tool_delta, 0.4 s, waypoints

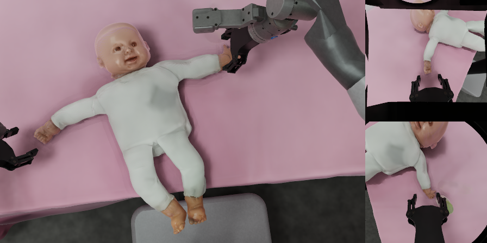R 100 920 352, -36 93 2, -2 -3 100, 67. L -354 942 148, 49 74 47, 71 -2 -71, 60. Camera 1018, 0 98 20, 100 0 0

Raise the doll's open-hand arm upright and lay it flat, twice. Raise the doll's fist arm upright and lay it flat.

R499501549507494489499 L492497532494494503499
